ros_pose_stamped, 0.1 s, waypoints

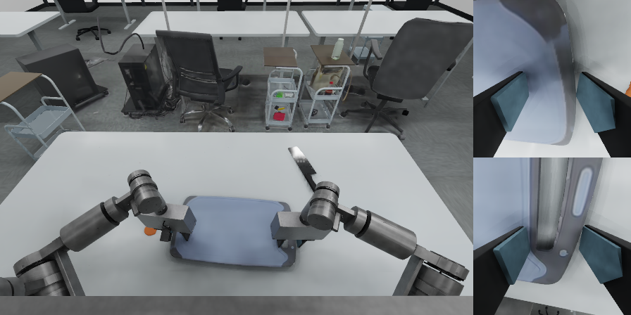R 366 -164 27, 1 14 -99, 5 -99 -14, 56. L 392 191 28, -1 -14 -99, 21 97 -14, 54. Base. Camera 71 0 729, 69 0 -73, 0 -100 0
right_pose: {position: {x: 0.3665, y: -0.1642, z: 0.0266}, orientation: {x: -0.997, y: -0.024, z: -0.007, w: 0.068}}
right_gripper: {position: 0.0559}
left_pose: {position: {x: 0.3924, y: 0.1907, z: 0.0281}, orientation: {x: 0.104, y: 0.992, z: -0.069, w: 0.001}}
left_gripper: {position: 0.0538}
base: {forward: 0.0000, left: 0.0000, turn_left: 0.000}

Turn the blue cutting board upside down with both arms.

right_pose: {position: {x: 0.3706, y: -0.1676, z: 0.0399}, orientation: {x: -0.992, y: -0.022, z: -0.049, w: 0.110}}
right_gripper: {position: 0.0524}
left_pose: {position: {x: 0.3910, y: 0.1901, z: 0.0394}, orientation: {x: 0.089, y: 0.989, z: -0.112, w: 0.039}}
left_gripper: {position: 0.0527}
base: {forward: -0.0001, left: -0.0002, turn_left: 0.000}
